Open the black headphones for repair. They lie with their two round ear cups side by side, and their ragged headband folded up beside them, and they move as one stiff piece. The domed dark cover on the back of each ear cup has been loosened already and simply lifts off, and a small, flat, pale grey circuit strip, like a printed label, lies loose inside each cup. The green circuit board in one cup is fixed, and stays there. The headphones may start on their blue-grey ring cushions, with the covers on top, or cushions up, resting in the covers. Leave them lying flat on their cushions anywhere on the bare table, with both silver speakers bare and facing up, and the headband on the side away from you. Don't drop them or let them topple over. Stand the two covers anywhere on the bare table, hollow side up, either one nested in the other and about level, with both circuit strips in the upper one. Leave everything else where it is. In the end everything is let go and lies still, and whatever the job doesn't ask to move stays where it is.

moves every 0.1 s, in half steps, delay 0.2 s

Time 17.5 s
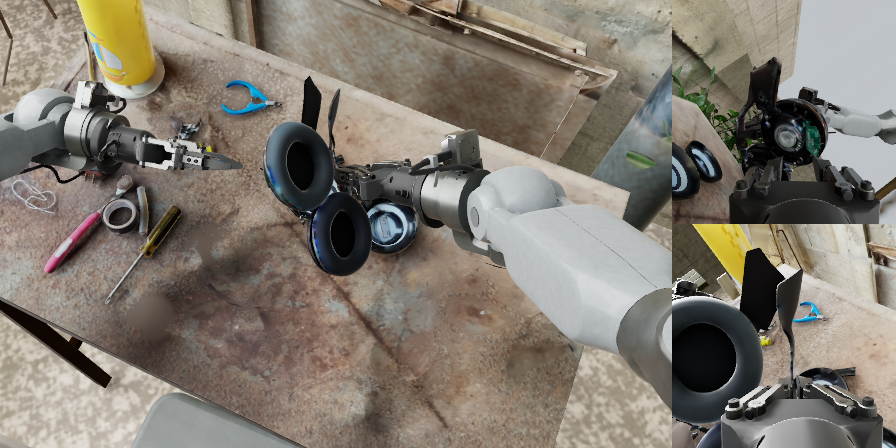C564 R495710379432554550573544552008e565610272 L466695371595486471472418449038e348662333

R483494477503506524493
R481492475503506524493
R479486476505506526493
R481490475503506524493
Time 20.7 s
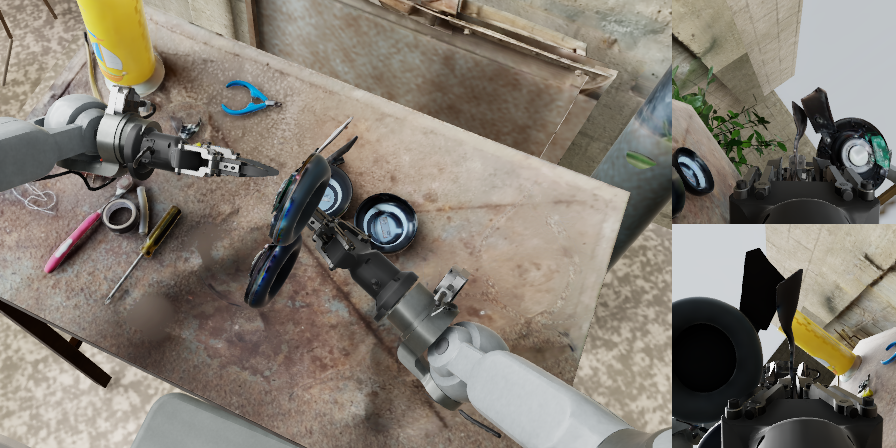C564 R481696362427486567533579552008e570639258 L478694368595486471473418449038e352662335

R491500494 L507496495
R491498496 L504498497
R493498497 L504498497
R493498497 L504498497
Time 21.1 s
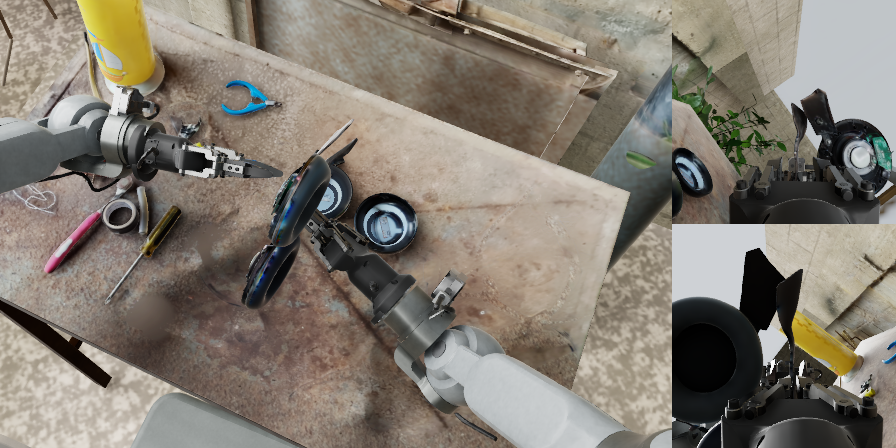C564 R481696362428485568532579552008e570640258 L480693367595486471473418449038e352663335

R493500497
R495500497
hold
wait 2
L513498493503504493500
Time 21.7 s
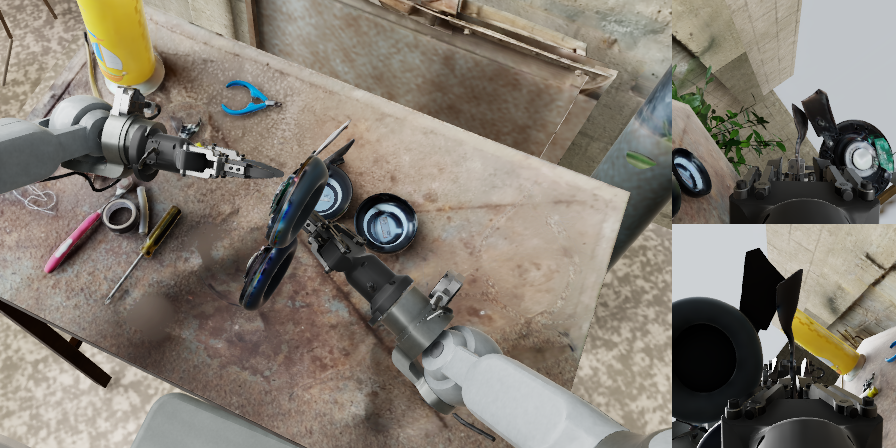C564 R480696362428484567531580552008e570640258 L480693367595486471472418449038e354663336

L522496490504508487500
L524500489502508487500
L512506500
L508504500
L508502498
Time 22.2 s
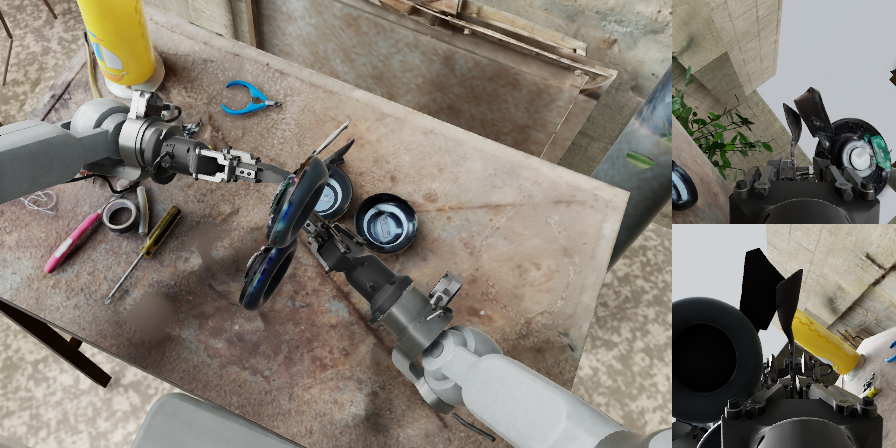C564 R480696362428484567531580552008e570640258 L484692365592479466464422450038e359666337

L511500496
L511498494
L509496496
L509496496
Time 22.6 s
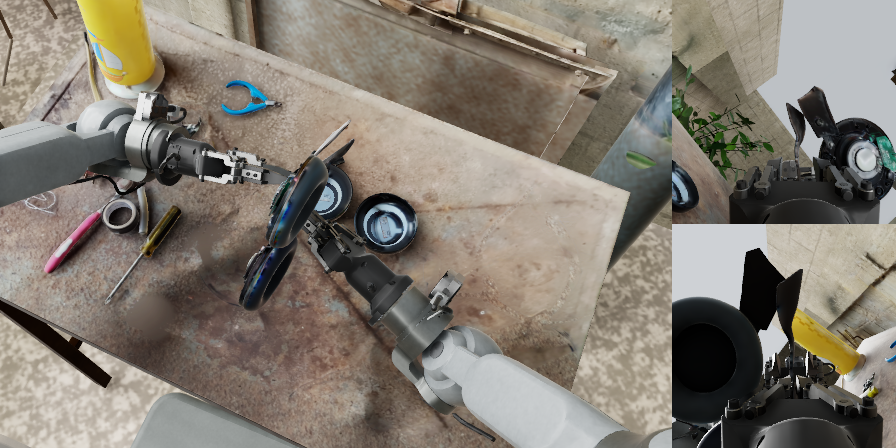C564 R480696362428484567531580552008e570640258 L486692364592480466464421449038e360666337

L507496497
L504498497500500500462
L502500500500500500462
L500500502500500500474
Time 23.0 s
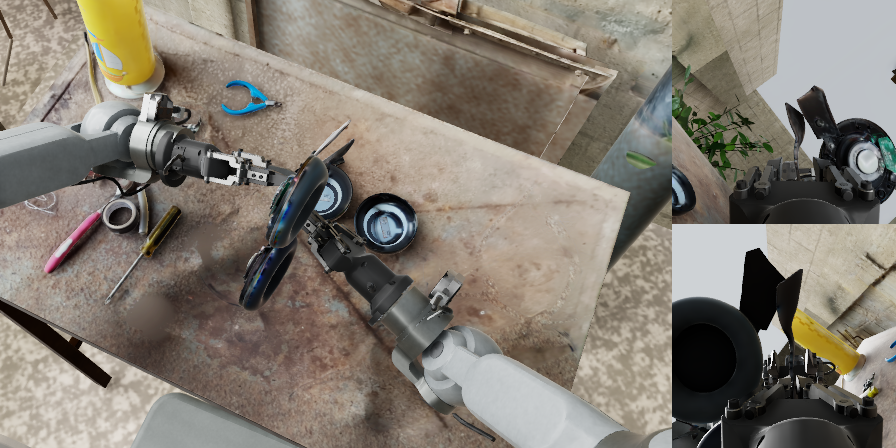C564 R480696362428484567531580552008e570640258 L488692363592480466464422449026e360666337

L498500502500500500494
L498500500500500500495
L498500500500500500495
L500500500
L500500500
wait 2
R500502502500500500517
R500502502500500500517
R500500500500500500514
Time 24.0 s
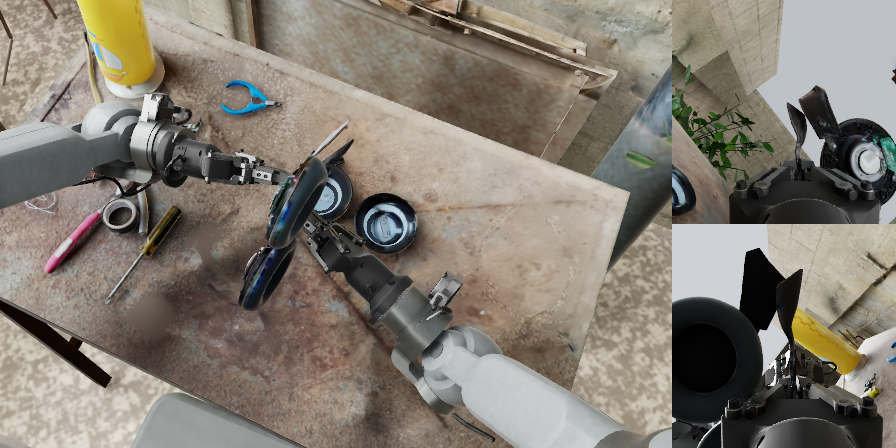C564 R480696362428484567531580552009e570640258 L488692363592480466464421449006e360666337

R498498498
hold
hold
hold
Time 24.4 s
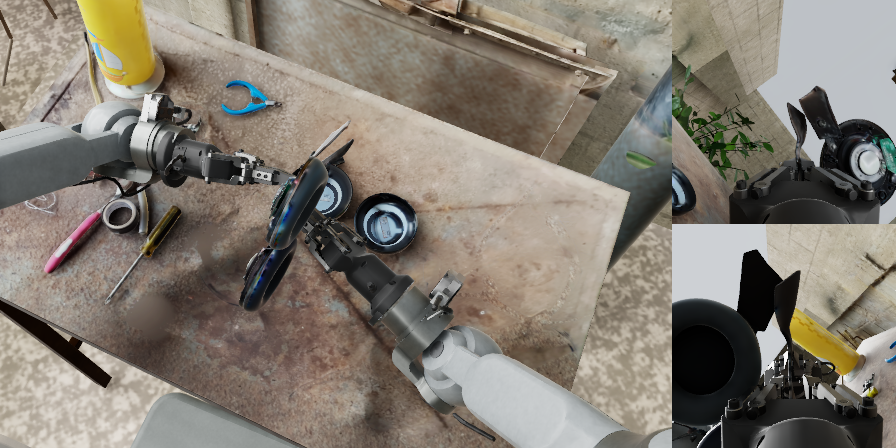C564 R480696362428484567531580552023e570640257 L488692363592480466464421449006e360666337

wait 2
R509502492
R517504484
R524508479
R526510479
R526510479
R524508479
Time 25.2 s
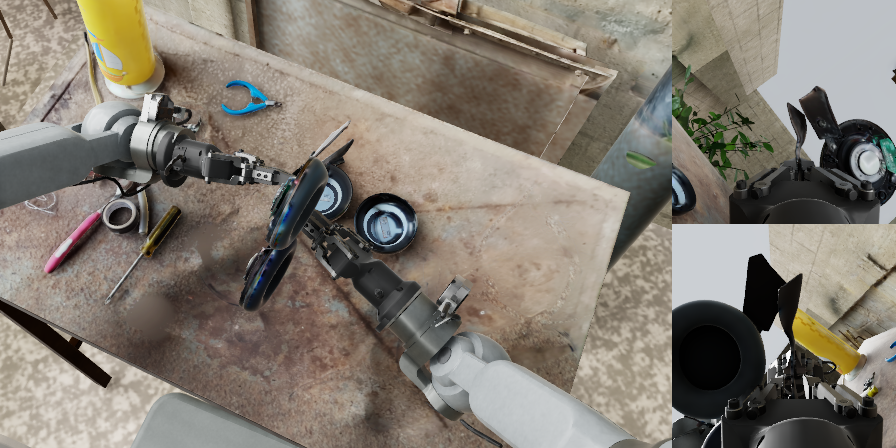C564 R483696358427484567531579553023e571640255 L488692363592480466464421449006e360666337

R524508479 L498502500505500503495
R526508479 L498506498507502507495
R526508479 L498508498507504507495
R526508479 L499510496506504509495
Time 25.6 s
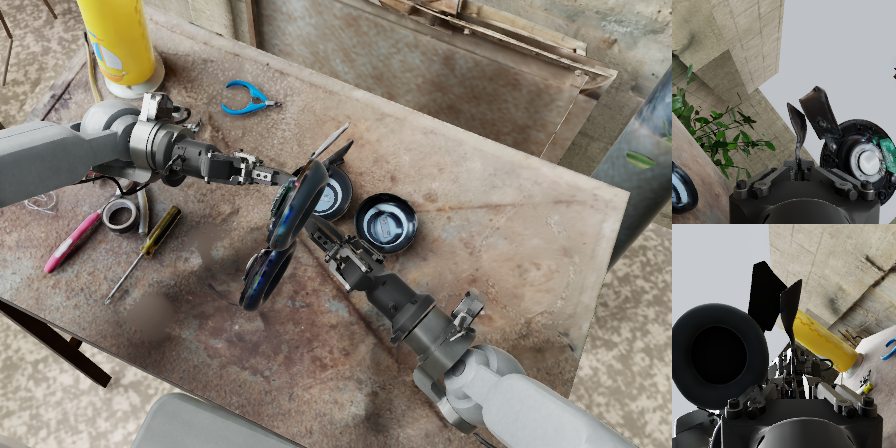C564 R488697355427484567530579553023e572639252 L487692364592483465466422448006e360665338

R526506479 L497510496506502509495
R528506478 L497508496508502509495
R523506483 L499508496507502507495
R521506484 L499506496505504507495
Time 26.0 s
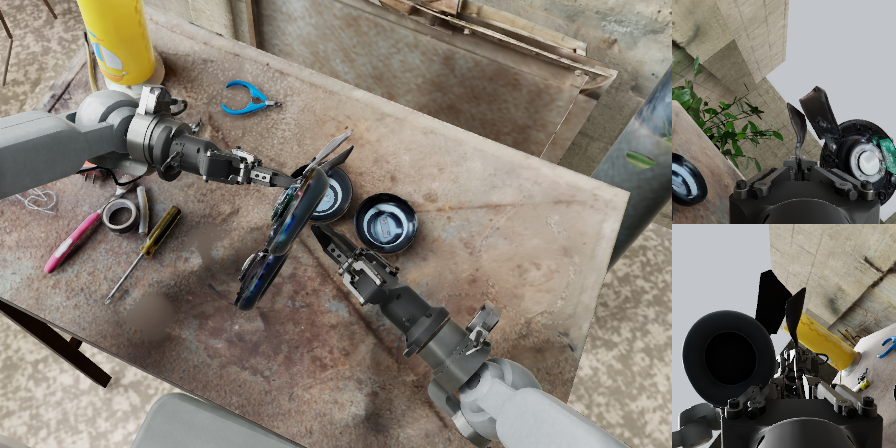C564 R492697351427484567530579553023e573638248 L487694363592490463469423445006e359663339

R523506479 L499510496505504507495
R526506477 L500508498508502509495
R528506478 L498510498508502509495
R528506478 L497508496508502509495
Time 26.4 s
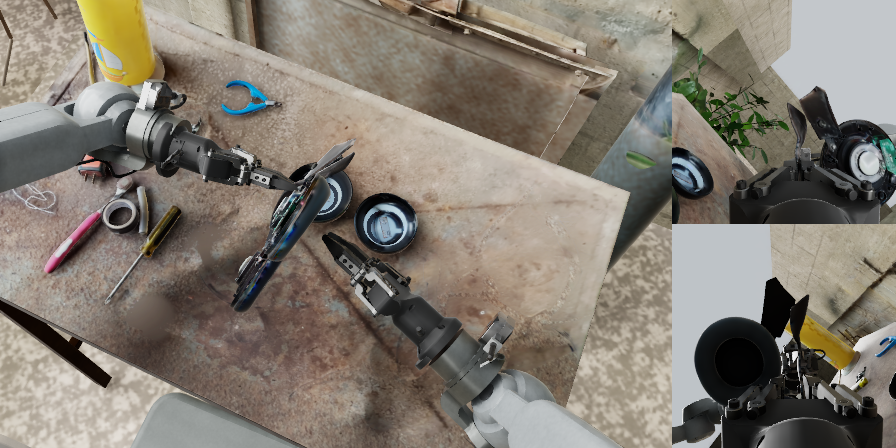C564 R495698347427484567530579553023e574637245 L487696363592496461472423442006e358661339

R528506478 L499510496508502509495
R526506479 L497508494505504507495
R526506479 L497508496505504507495
R526504479 L497510496508502509495
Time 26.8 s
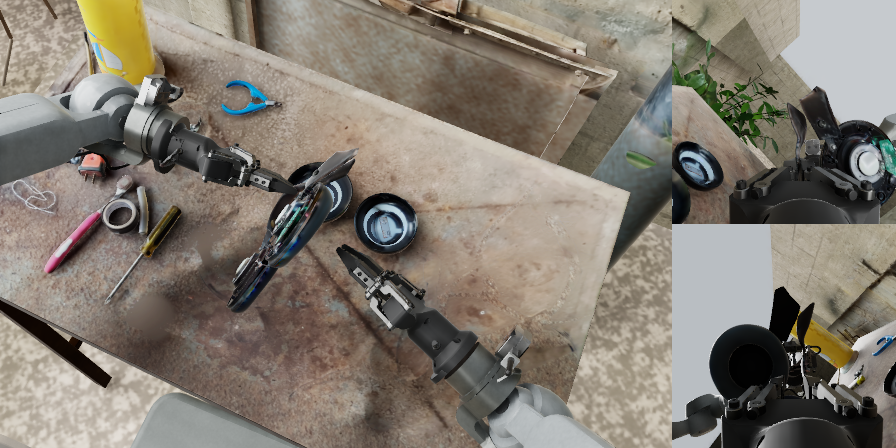C564 R500698343427483567530579553023e575636241 L486697362591503459475425439006e357659340

R528506478e502500469 L497508496508502509495
R528506478e502502469 L497508494508504509495
R531504480 L499508496508504509495
R528502478 L498508498508502509495
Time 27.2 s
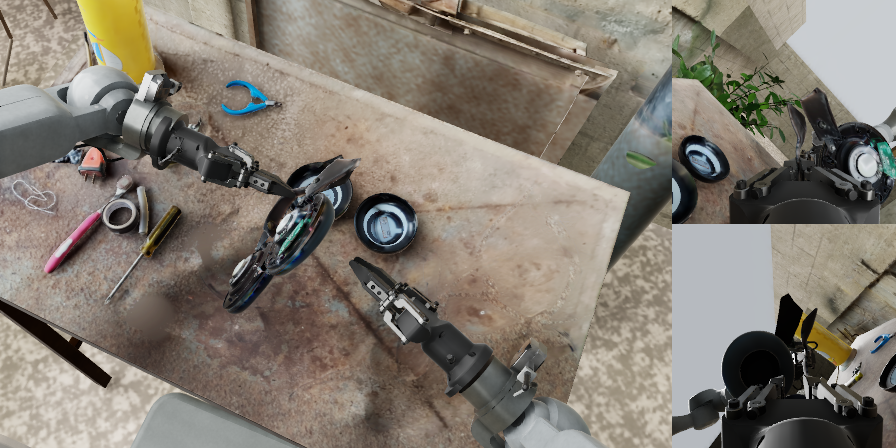C564 R504698339427484567530579553023e575635237 L486699362590510458478427436005e357657341

R527502481 L498508498505502507495
R527504481 L497510496505502507495
R526506479 L499510496508504509495
R528506476 L497508496508504509495e498476511
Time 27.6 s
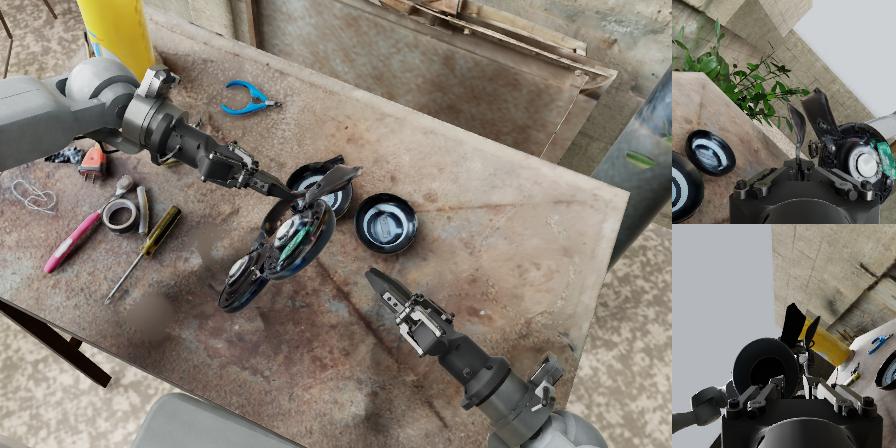C564 R509698335427483567530579553023e576635233 L485701362589516457481428433005e356655342

R526506477 L498508498508502509495e498474511
R526506479 L497510496508502509495
R526506479 L497510494508504509495
R526506477e499502472 L497508496508504509495
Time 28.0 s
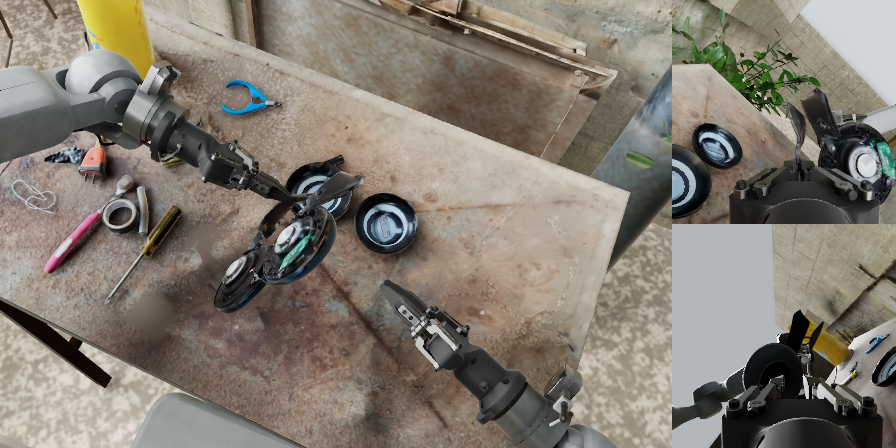C564 R513698331427483567530579553023e576634230 L485703361587524457484431430005e356651344

R517506484e499504476 L495516497513504516495
R511502496 L493526493521506523495
R506502499 L492526491523510526495
R504502499 L494524489521510526495e510452520
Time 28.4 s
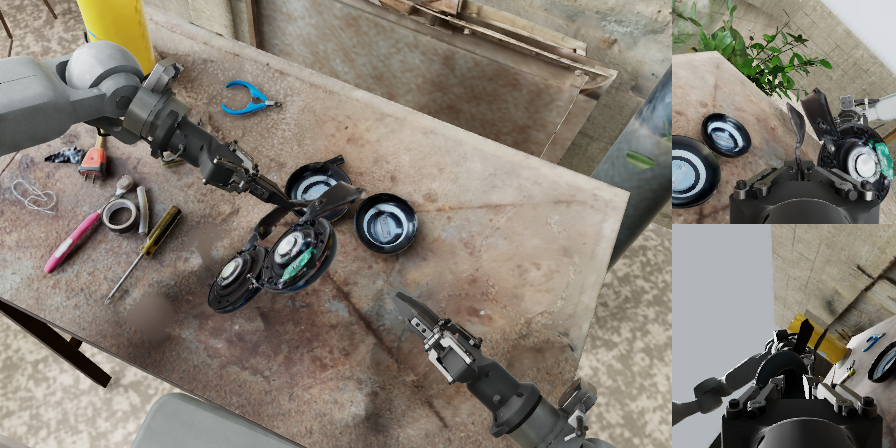C564 R516699328427484567531580552023e576634227 L484707361582538457489436424005e356647345

L494524491523510526495e512450522
L494524489523510526495
L497514493513506516495
L498512490512506512495
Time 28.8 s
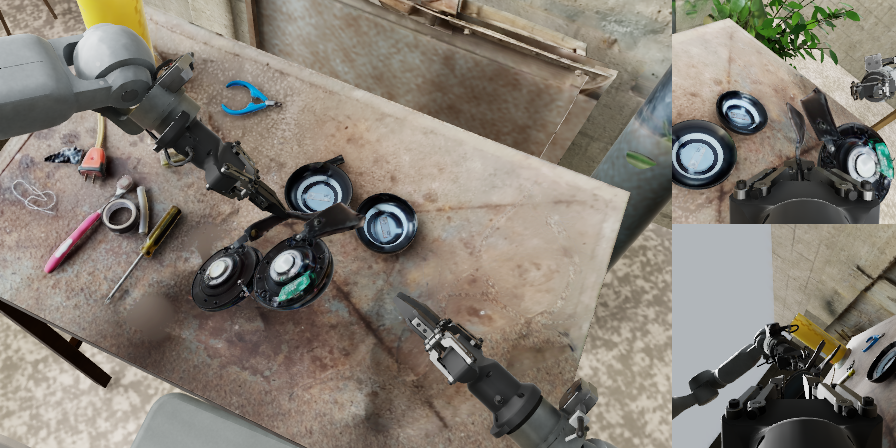C564 R516699328428484567531580552023e576634227 L482712360570559460496448415005e358640348

L493522495516506517495e519458517
L498516492514508518495e524448520
Re498506490 L497514494515508515495
Re498506488 L493518495513506516495
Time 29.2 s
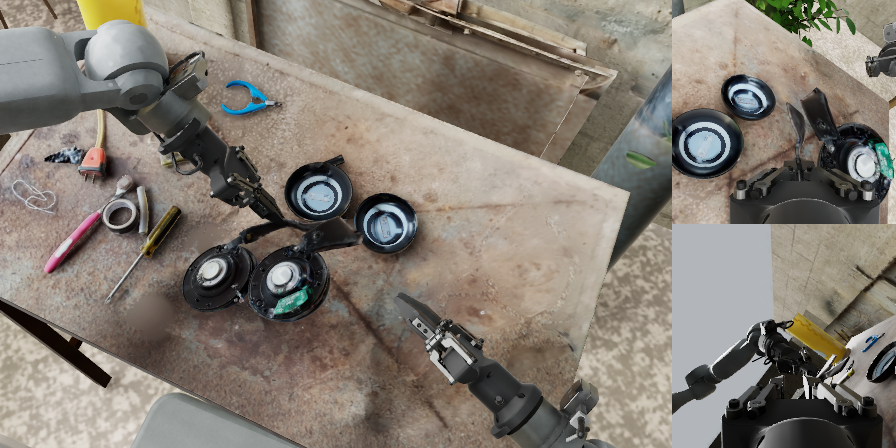C564 R516699328428484567531580552023e576634226 L481715359562569463497455411005e360634351

L495518493513504514495e521462512
L499512496512504512495e525456514
L493512497510506512495
L495512497508504511495
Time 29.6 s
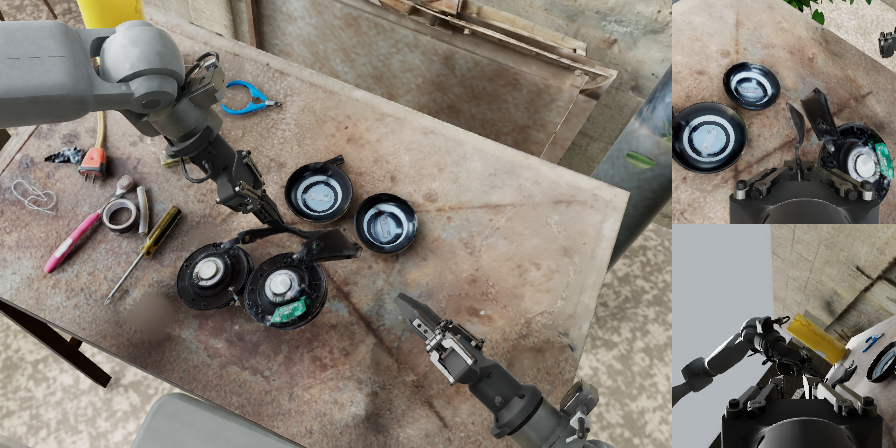C564 R516699328428484567531580552023e575635225 L480718358554578468499463407005e365628353

L496512499510504510495
L497510496510504510495e528456509
L497508496508504509495e532448510
L494508499508504509495
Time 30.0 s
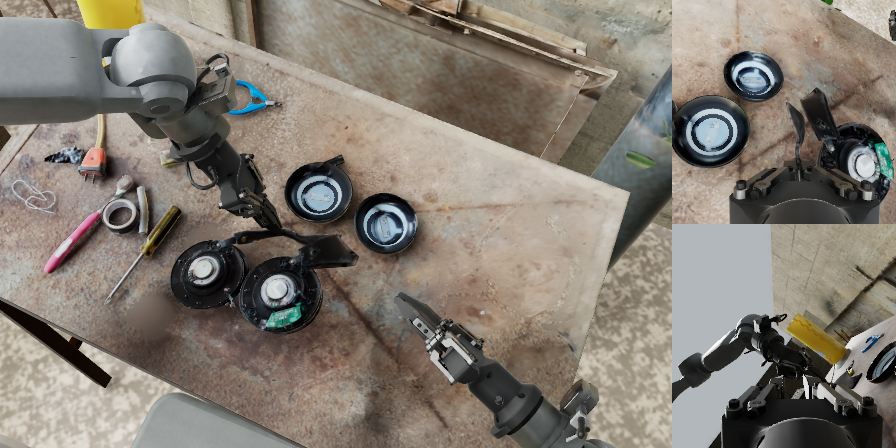C564 R516699328428484567531580552023e575635225 L480720358547583471499468405005e368623354

L492512502508502509495
L497512496508504509495e529466505
L498510498508504509495e538456505
Re498506490 L494510501510504510495
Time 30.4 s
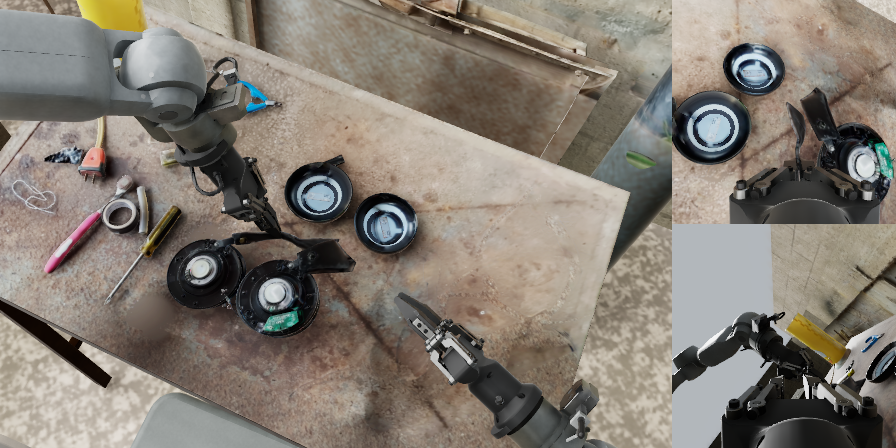C564 R516699328428484567531580552023e575635225 L479722357542587474499472404005e373616355

Re498506488 L494512501510504510495
L497510496508504509495e535466501
L498506498505502505495e535458500
L494504503505502503495
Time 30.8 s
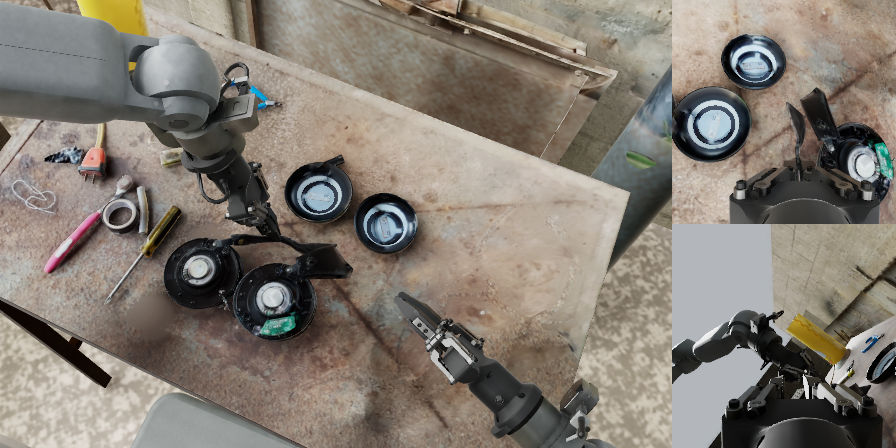C564 R516699328428484567531580552023e575636224 L479724357536591478499477403005e379611356

L495504505
hold
hold
hold
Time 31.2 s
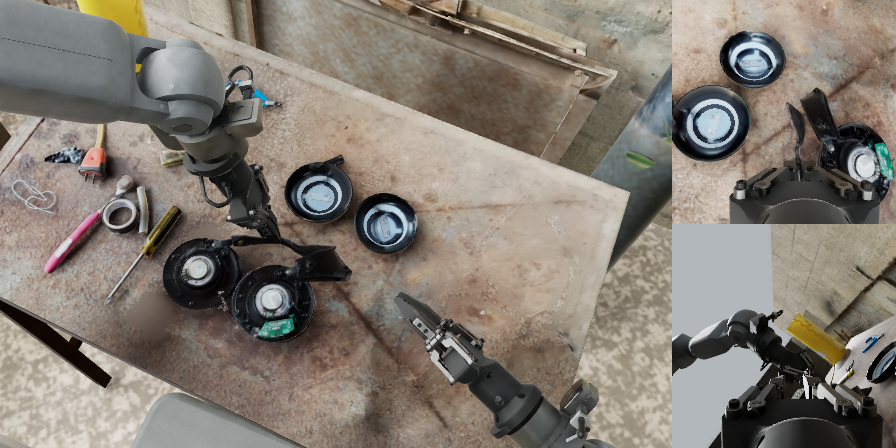C564 R516699328428484567531579552023e575636224 L478724357534591479498478402005e382607356

hold
hold
R500504508504492487519 L502512500490496502495
R499508515505482475519 L504524497482494503495
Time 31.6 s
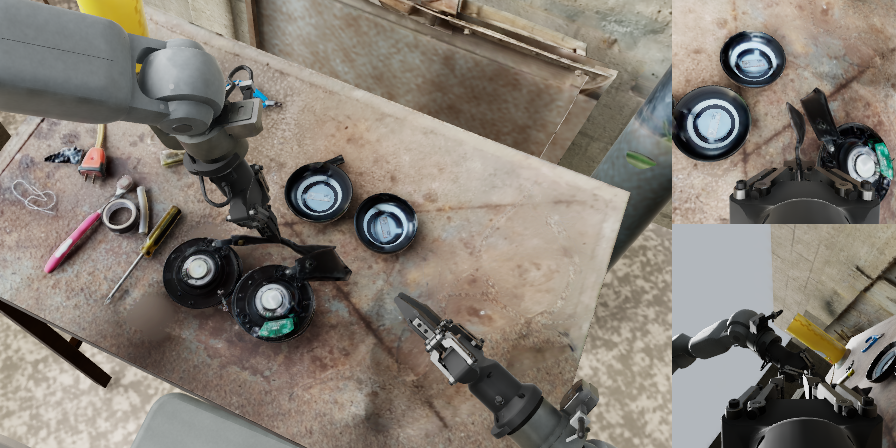C564 R516699328428484567531580552023e575636224 L478724357534592479498479402005e383607356

R502500520504488481514 L502522502487494505495e537494501
R500496522507488482500 L499522504494496503495e538484499
R495506517505482475500 L499522506
R500500520504488481500 L496520503
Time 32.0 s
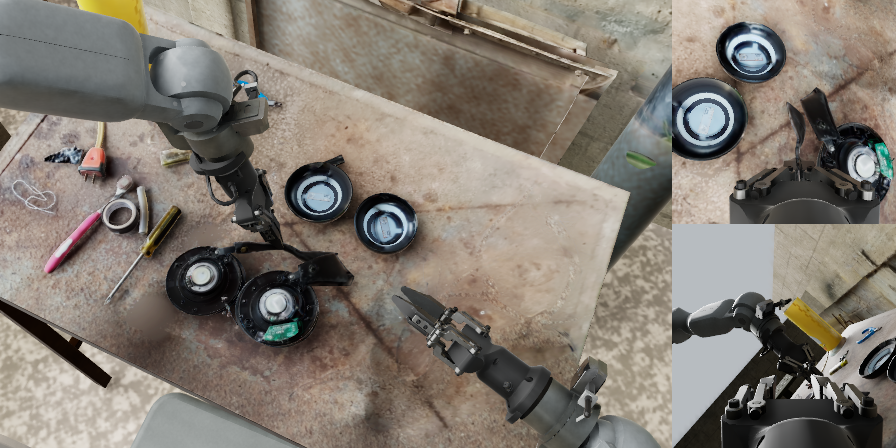C564 R516701329419494559537573557042e576634226 L479728356534590472501470404005e387608356

R500496522506486480500 L498516498
R496508519507480474500 L500514500e532482496
R499504529508478470500 L498512500498498500521e538472495
R497504529508478470500 L494504503500500502521
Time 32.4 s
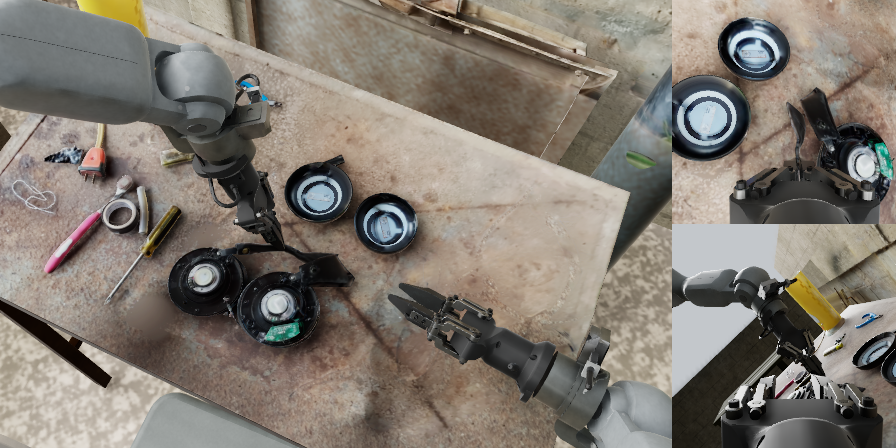C564 R516703332413507549541565564043e576633230 L479731356534590472502470405005e391606356

R499498525508484476500 L492490510500500502517
R497496519505488485500 L493478505
R496498513504490489500 L493472507e505466493
R496500511504490489500 L491472504e504462491
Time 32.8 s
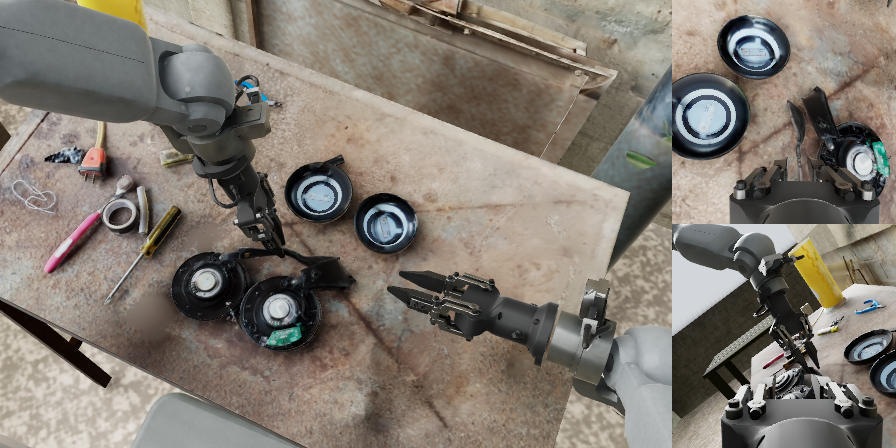C564 R516705336410521539544555571043e576631235 L479729357533590472501470405025e394602355

R496500511502490487500 L489474504
R496498509502494491500 L492484502
R496498509503494493500 L488488500
R495502505502492491500 L480486500e497472493
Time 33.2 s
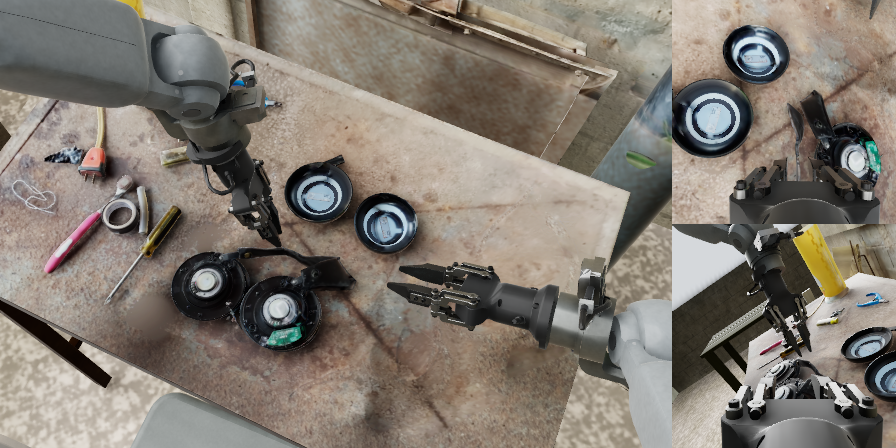C564 R516705338410527535544550574043e576630238 L478724358533590472501470405025e394596354

R496500509502490489500 L474480503e496466489
R496500509502490489500 L474480503
R496500511504492489500 L475482499
R495500507502494491500 L480486500
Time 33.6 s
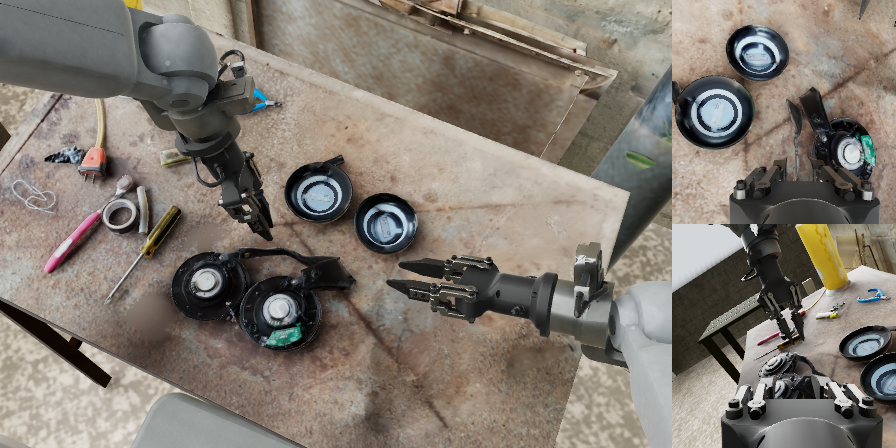C564 R516706339411533530543546577043e576629240 L474720359533590472501470405025e393591353

R495500507502494491500 L480488500
R495502505502492491500 L473490499e494474491
R493500507502492491500 L469490500e494472489
R495502507500492492500 L467490500
